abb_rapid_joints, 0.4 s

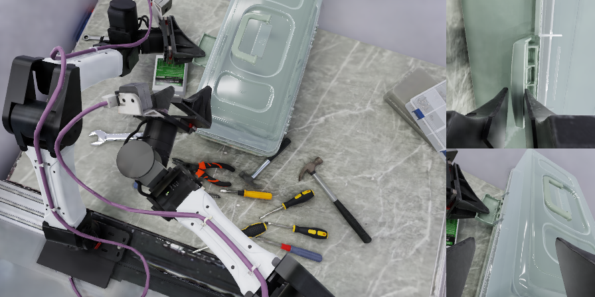R joints 68 130 97 33 62 -30, 361 157 223, 100 9 1, 8 -87 49, 89. L joints 7 134 83 21 64 -57, 517 197 91, 48 -85 -21, 1 -23 97, 17. Camera 160 16 763, 20 6 -98, 33 -95 1
T_ROB_R: MoveAbsJ [67.7,129.8,97.1,33.0,62.3,-29.9], vmax, fine, tool0;
T_ROB_R: g_MoveTo 88.6;
T_ROB_L: MoveAbsJ [6.6,133.8,83.1,21.0,64.0,-56.7], vmax, fine, tool0;
T_ROB_L: g_MoveTo 17.0;

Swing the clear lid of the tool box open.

T_ROB_R: MoveAbsJ [66.6,129.8,94.4,33.3,65.7,-31.6], vmax, fine, tool0;
T_ROB_L: g_MoveTo 0.0;
